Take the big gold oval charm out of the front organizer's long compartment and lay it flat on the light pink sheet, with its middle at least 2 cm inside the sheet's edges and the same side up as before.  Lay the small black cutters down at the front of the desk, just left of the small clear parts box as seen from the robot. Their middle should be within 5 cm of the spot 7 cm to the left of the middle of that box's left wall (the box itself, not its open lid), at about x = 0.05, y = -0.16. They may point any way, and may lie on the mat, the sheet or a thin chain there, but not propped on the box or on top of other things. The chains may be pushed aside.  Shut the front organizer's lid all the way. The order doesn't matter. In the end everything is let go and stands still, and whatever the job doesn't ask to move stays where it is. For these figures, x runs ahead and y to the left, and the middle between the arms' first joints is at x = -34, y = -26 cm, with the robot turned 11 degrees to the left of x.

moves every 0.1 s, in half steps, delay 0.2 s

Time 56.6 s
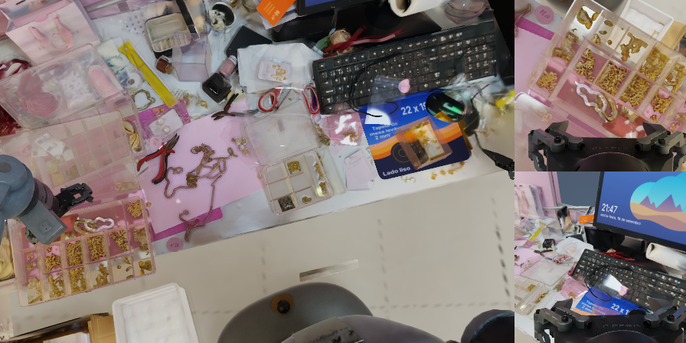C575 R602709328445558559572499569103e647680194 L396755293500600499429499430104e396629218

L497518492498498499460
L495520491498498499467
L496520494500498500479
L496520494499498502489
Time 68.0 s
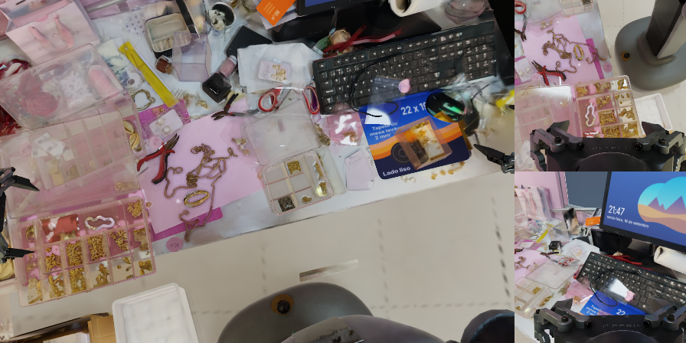C575 R597709332440558555568501573103e651678201 L402703283530595500504498400102e402611198

R428512540491480505500e533474597
R419516541490480503500e528468608
R412520538490478503500e523464617
R404524535488478502500e513458625
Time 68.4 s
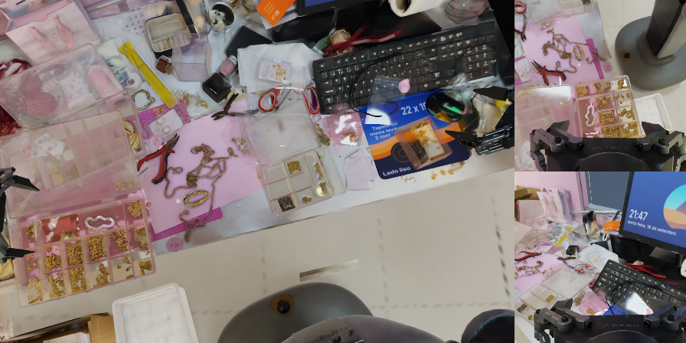C575 R582711339431558543558507581103e657673219 L402703283530595500504498400102e402611198

R402530535486478499500e503454634
R398536529485478494500e492450641
R399540527486478492500e477448641
R399544522487478490500e461444642
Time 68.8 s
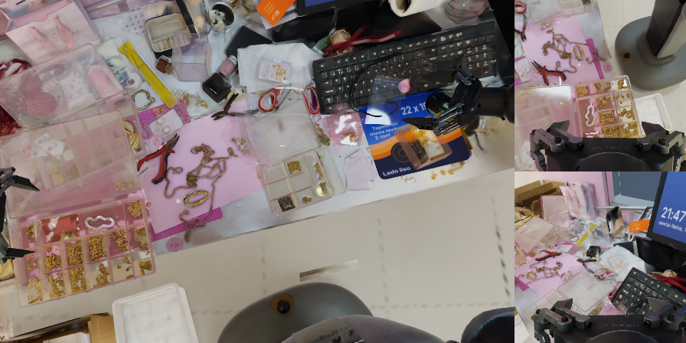C575 R562716346425561526544515589103e659664245 L402703283530595500504498400102e402611198

R402550519487480489500e448442638
R402556513487482484500e432442634
R409558513488484480500e417438629
R411554512493484480500e406440620
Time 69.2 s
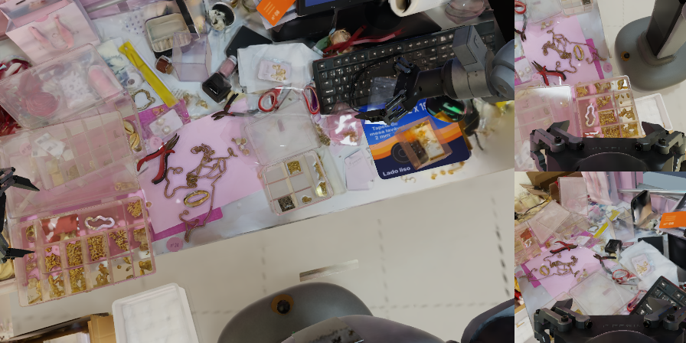C575 R542723349426566510532521592103e652654271 L402703283530595500504498400102e402611198

R420560512496486477500e395442607
R425558511499486476500e385446595
R429556511499486476500e377450583
R435554511502488477500e374452569
